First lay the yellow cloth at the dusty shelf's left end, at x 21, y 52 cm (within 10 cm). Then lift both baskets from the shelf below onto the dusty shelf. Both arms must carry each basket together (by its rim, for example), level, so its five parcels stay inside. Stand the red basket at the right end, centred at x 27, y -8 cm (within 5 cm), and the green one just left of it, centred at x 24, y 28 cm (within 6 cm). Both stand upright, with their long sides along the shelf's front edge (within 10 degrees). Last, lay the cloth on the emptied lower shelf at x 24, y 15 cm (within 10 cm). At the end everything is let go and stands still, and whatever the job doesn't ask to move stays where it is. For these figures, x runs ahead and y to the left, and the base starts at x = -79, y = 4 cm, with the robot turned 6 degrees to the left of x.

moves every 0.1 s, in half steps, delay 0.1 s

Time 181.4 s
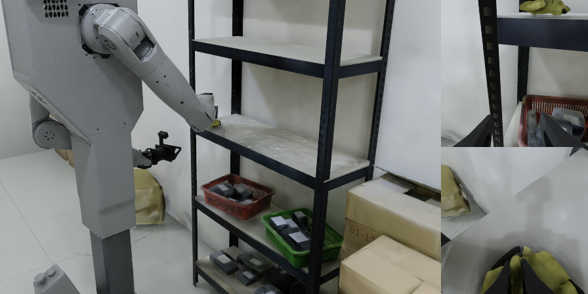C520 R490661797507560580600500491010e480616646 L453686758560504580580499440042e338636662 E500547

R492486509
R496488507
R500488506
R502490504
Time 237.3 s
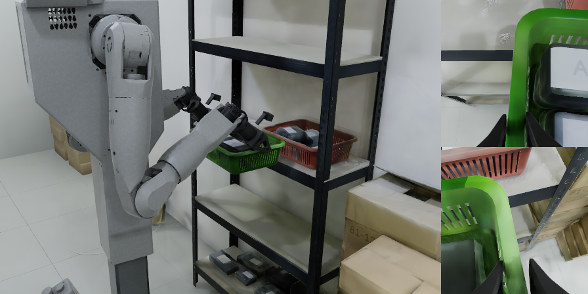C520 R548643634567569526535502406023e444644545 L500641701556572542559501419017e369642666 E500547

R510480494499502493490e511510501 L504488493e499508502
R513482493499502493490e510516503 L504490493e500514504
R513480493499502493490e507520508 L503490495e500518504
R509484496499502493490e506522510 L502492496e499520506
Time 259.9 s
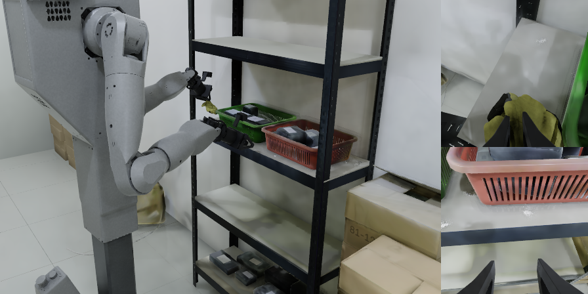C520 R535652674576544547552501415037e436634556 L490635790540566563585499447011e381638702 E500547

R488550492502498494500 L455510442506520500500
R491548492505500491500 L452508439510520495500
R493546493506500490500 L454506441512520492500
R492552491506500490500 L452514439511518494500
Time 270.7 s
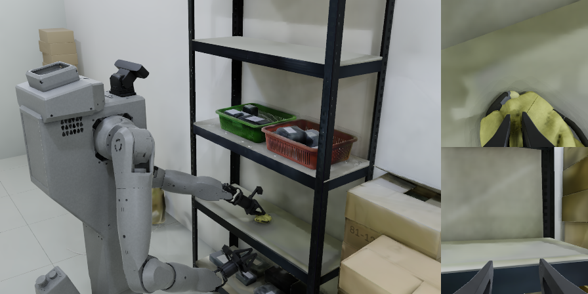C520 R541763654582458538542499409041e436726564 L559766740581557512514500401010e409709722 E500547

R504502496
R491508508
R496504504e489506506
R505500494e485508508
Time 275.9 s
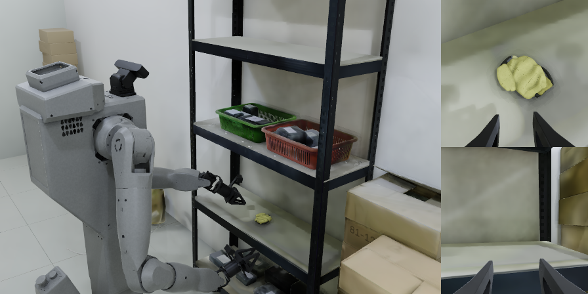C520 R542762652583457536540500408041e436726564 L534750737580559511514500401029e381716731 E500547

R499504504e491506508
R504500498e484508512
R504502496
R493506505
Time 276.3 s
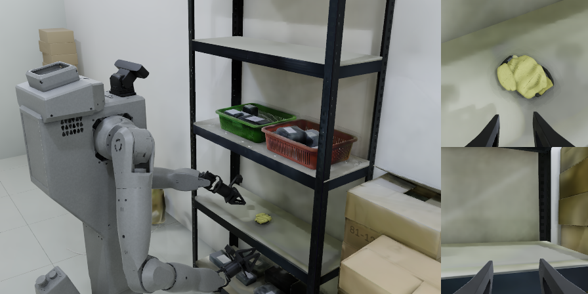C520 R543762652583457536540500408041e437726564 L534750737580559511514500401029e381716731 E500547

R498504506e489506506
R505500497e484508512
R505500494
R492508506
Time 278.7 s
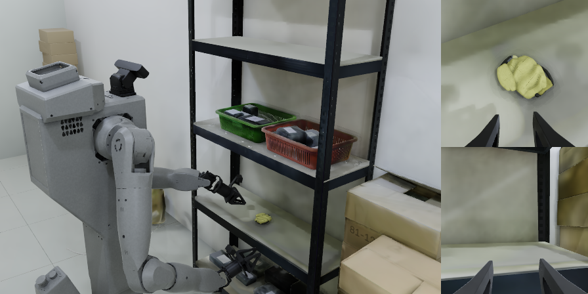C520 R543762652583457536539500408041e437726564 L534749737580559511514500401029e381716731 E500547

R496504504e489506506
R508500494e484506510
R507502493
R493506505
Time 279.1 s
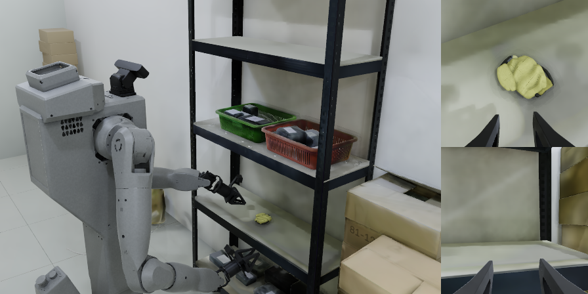C520 R542762652583458536540500408041e436726564 L534749737580559511514500401029e381716731 E500547

R496504504e489506506
R508498497e485508511
R505500494
R489508506
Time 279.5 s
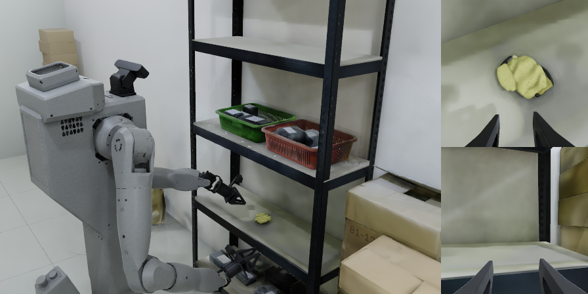C520 R543762652583457536540500408041e437726564 L534749737580559511514500401029e381716731 E500547

R495504506e488506508
R507500495e482506511
R507502493
R492506506
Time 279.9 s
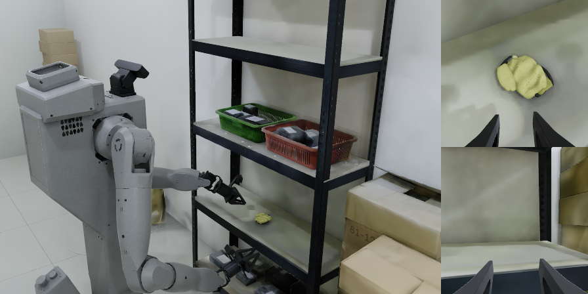C520 R542762652583458536540500408041e436726564 L534749737580559511514500401029e381716731 E500547

R497502503e490504505
R507500495e485506511
R504502496
R492506506
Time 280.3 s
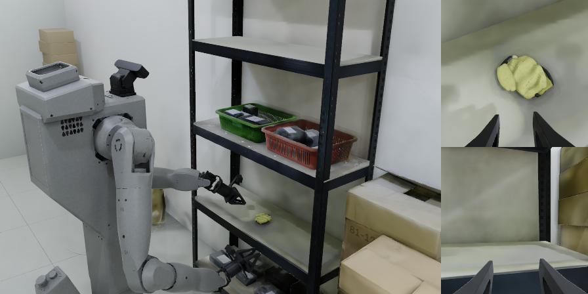C520 R543762652583457536540500408041e437726564 L534749737580559511514500401029e381716731 E500547

R496504504e489506506
R505500497e485506511
R505502494
R493506505
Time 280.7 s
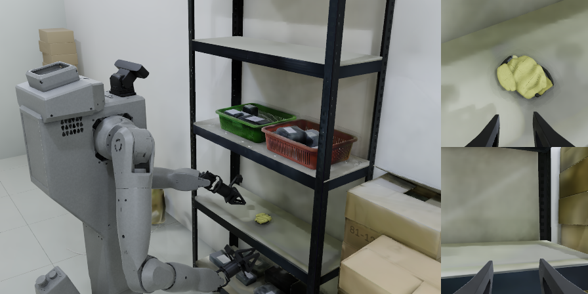C520 R542763652583458536540500408041e437726564 L534749737580559511514500401029e381716731 E500547

Re489504506
R508498497e484508512
R505500497e481508513
R499504501e481508513
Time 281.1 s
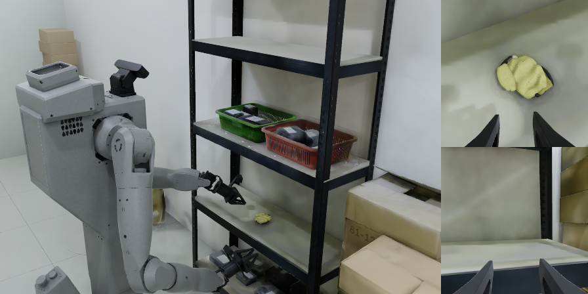C520 R542762653582457538541499409041e437726563 L534749737580559511514500401029e381716731 E500547

R496506499
R489508506
Re489506506
R507500493e484506510
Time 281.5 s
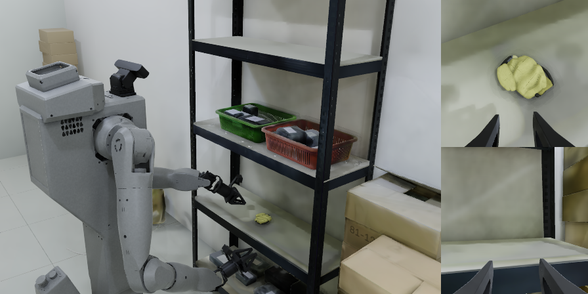C520 R540763654583458537541500409041e437726564 L534749737580559511514500401029e381716731 E500547

R508500494e484506510
R497506500
R485510511
Re488506508
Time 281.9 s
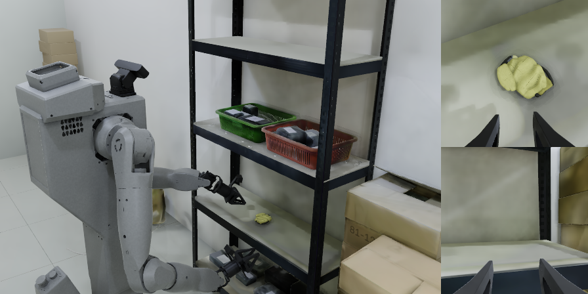C520 R540764654583458538542500409041e437726564 L534749737580559511514500401029e381716731 E500547

R509498492e484506510
R509500492e484506510
R497506500
R485510511
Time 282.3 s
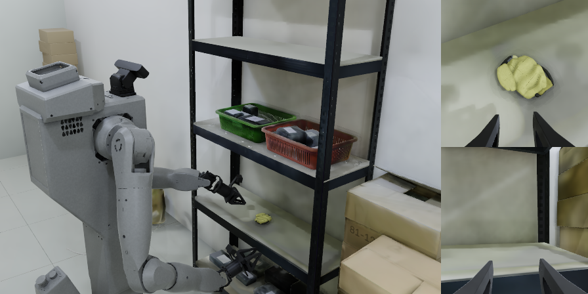C520 R542762652583457536540500408041e437726564 L534749737580559511514500401029e381716731 E500547

R499502504e488506508
R509498492e484506510
R507500493
R492506506
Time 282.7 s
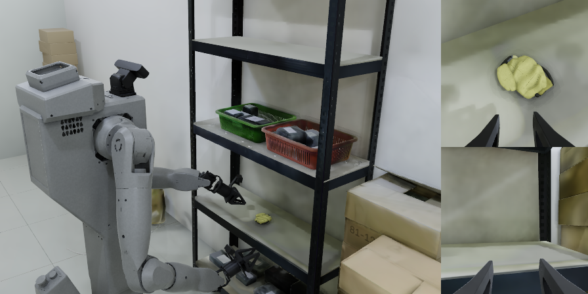C520 R542762652583457536540500408041e436726564 L534749737580559511514500401029e381716731 E500547

R500502503e489506506
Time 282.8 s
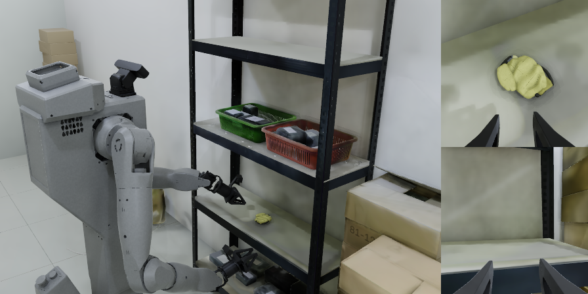C520 R540763653583458537541500409041e437726563 L534749737580559511514500401029e381716731 E500547

done
